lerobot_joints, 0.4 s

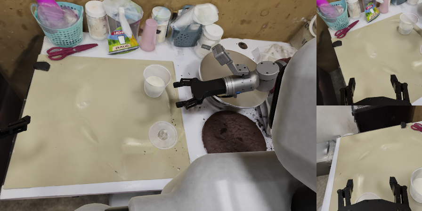R joints 18 28 -22 -107 14 39 68, 357 18 220, 2 92 -39, 99 -8 -13, 72. L joints 54 32 -79 -127 -34 46 -68, 260 435 277, 75 -32 -58, -39 -92 0, 72. Camera 19 206 725, 50 -20 -84, -10 -98 18
{"right_j1.pos": 17.7, "right_j2.pos": 28.2, "right_j3.pos": -21.8, "right_j4.pos": -107.3, "right_j5.pos": 14.2, "right_j6.pos": 38.8, "right_j7.pos": 68.2, "right_grip.pos": 100, "left_j1.pos": 54.1, "left_j2.pos": 31.5, "left_j3.pos": -79.4, "left_j4.pos": -126.6, "left_j5.pos": -34.0, "left_j6.pos": 45.7, "left_j7.pos": -68.2, "left_grip.pos": 100}

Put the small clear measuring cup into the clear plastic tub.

{"right_j1.pos": 34.2, "right_j2.pos": 27.2, "right_j3.pos": -44.8, "right_j4.pos": -103.1, "right_j5.pos": 9.8, "right_j6.pos": 37.6, "right_j7.pos": 68.3, "right_grip.pos": 100, "left_j1.pos": 54.1, "left_j2.pos": 31.5, "left_j3.pos": -79.4, "left_j4.pos": -126.6, "left_j5.pos": -34.0, "left_j6.pos": 45.7, "left_j7.pos": -68.2, "left_grip.pos": 100}
